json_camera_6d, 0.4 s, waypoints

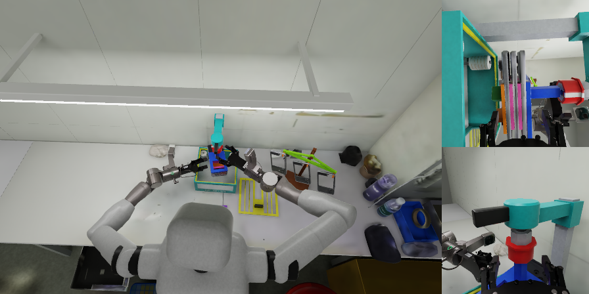R 10 27 1157, -80 -50 32, 59 -66 46, 70. L -82 85 1234, 93 -28 22, 3 -55 -84, 70. Camera 1235, 1 -57 -82
{"right": {"position": [0.010, 0.027, 1.157], "rotation": [0.018, -0.565, -0.825, 0.595, -0.657, 0.463], "gripper": 0.070}, "left": {"position": [-0.082, 0.085, 1.234], "rotation": [-0.355, -0.787, 0.505, 0.028, -0.549, -0.836], "gripper": 0.070}}

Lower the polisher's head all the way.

{"right": {"position": [0.047, 0.061, 1.160], "rotation": [-0.036, -0.570, -0.821, 0.548, -0.698, 0.461], "gripper": 0.070}, "left": {"position": [-0.087, 0.080, 1.225], "rotation": [-0.331, -0.859, 0.391, 0.103, -0.445, -0.890], "gripper": 0.070}}
